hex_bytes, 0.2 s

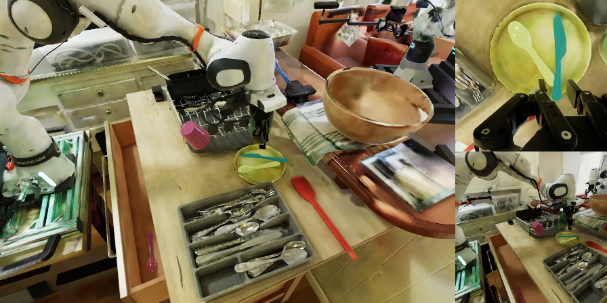R 120 544 594, 15 99 -4, 35 -1 94, 30. Camera 655, 0 70 71, 100 0 0

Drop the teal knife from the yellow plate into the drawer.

7D283780B8057E77D6A69
